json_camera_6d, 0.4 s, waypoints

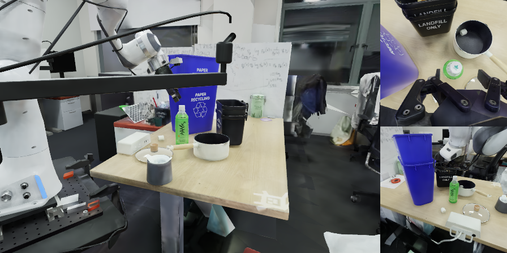R -56 -129 1116, 47 86 21, -9 28 -96, 80. Camera 434, 1 -96 -29
{"arm": {"position": [-0.056, -0.129, 1.116], "rotation": [0.876, -0.435, -0.208, -0.089, 0.279, -0.956], "gripper": 0.080}}

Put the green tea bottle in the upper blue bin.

{"arm": {"position": [-0.041, -0.097, 1.126], "rotation": [0.877, -0.432, -0.208, -0.087, 0.284, -0.955], "gripper": 0.080}}
